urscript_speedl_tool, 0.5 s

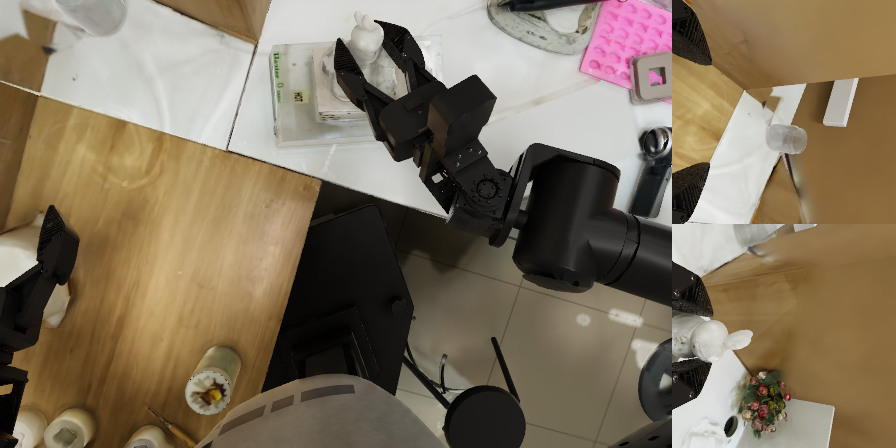R 65 519 189, -44 38 81, 88 -1 48, 41. L -338 499 -21, -14 59 79, 98 -1 19, 92. Camera 710, 7 99 -8, 100 -7 0

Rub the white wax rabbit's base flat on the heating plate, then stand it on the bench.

speedl(in_tool([0.003, -0.022, 0.009, 0.00, 0.00, 0.00]), a=5) # right
rq_move(200) # right
speedl(in_tool([0.000, 0.000, 0.000, 0.00, 0.00, 0.00]), a=5) # left
rq_move(0) # left
